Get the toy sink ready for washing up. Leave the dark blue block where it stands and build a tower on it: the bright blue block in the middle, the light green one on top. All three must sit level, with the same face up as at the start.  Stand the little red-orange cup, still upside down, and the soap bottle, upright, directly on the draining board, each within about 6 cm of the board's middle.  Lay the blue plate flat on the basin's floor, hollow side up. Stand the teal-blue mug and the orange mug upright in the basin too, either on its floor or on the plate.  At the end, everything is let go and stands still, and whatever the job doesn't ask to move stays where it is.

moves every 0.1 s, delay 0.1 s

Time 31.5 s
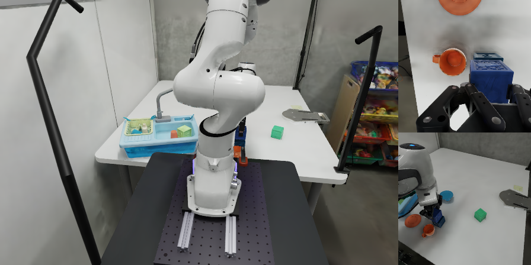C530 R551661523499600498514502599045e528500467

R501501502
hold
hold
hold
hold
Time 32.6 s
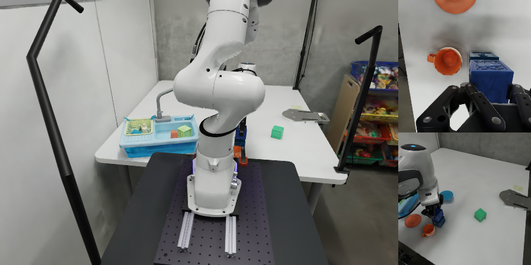C530 R552662525499600499513501599045e529502468

R500514504
R500511501
R499508499
R499506499
R499503500500501500535
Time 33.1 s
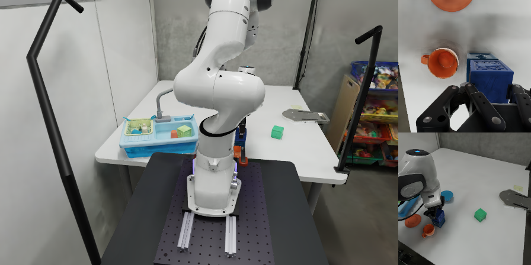C530 R553666526499600499513501599045e530505471

R499502500500501500535
R499501500500501500535
R499501500500501500527
R499501500500501500518
R499501500500501500508
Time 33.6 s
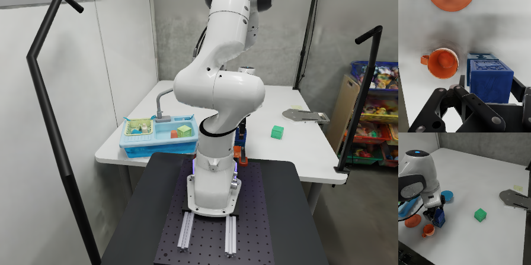C530 R553666526499600499513501599076e530505472

hold
hold
hold
hold
hold
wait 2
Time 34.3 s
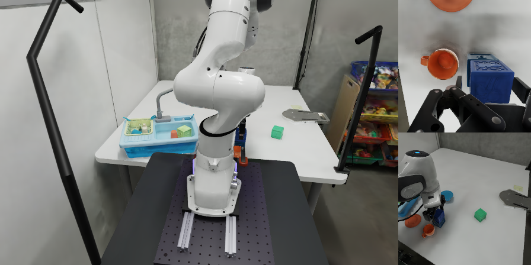C530 R552667526499600499513501599080e530505471

R496486491500499500500
R491472482500497500500
R477454483500493500500
R463439486499489500500
R454440489499487500500
R450447491499487500500
